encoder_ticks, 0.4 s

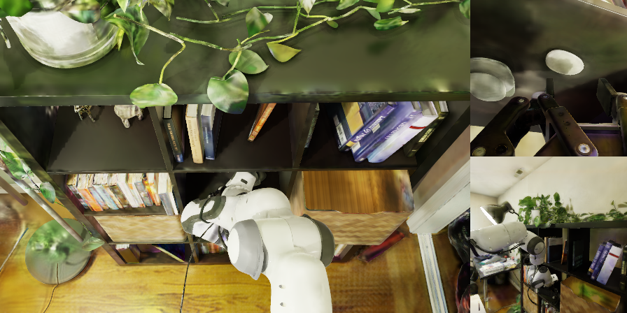R joints -3 73 17 -97 23 201 -42, 674 119 62, 48 14 -87, -26 96 0, 49. Camera 76 118 1518, 45 -2 -89, -5 -100 0
2019,2873,2247,949,2315,4336,1573,49

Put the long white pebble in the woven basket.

2029,2871,2225,944,2269,4333,1630,60
